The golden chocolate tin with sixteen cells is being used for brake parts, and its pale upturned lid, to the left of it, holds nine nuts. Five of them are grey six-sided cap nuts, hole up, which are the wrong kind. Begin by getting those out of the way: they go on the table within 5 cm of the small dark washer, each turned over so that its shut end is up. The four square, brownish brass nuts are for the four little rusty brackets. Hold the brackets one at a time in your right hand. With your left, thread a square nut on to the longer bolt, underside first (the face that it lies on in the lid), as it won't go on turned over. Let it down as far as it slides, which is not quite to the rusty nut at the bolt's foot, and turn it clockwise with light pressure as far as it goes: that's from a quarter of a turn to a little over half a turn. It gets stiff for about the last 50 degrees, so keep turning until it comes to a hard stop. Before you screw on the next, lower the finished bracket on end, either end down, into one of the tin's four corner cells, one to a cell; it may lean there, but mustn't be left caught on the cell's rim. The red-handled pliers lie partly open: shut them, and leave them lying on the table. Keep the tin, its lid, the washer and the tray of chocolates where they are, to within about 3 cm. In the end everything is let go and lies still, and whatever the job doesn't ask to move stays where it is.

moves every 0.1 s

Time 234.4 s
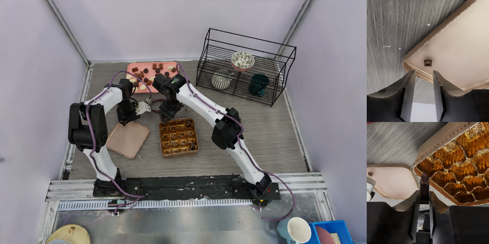C563 R478707360486599502579513440014 L425729367501600499526499403027

R498506490491502501490 L499501495
R498504489491502501490 L498501495
R499503488491502501490 L498501494
R499503489491502501490 L499501494
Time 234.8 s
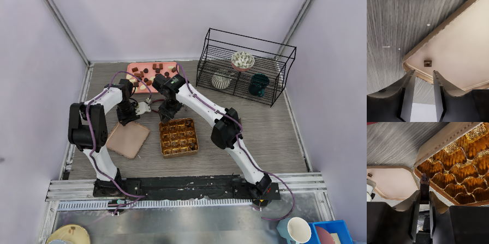C563 R478708360486599502579512440014 L424730367501600499526499403027

R499503489491502501490 L499500496
R499503490492501501490 L500499497
R500502492494501501490 L500498499
R500500495496501501490 L500498499
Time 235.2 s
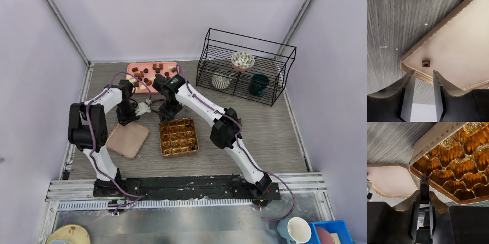C563 R477709358485599496578509438014 L424730366501600498526498403027

R500499498 L500498499
L500498499
hold
hold
